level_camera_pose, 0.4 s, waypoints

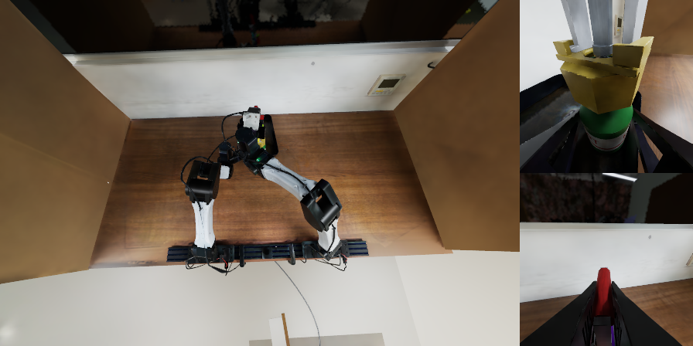R -27 592 482, 18 4 98, 98 -1 -18, 18. L -26 839 472, 83 18 52, 53 1 -85, 66. Camera 910, -1 93 37, 100 1 0
R493648370518504598598499482018 L494710368583518552553501415066

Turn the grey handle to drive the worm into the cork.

R496648369546504589589500454000 L494710368583518552553501415025
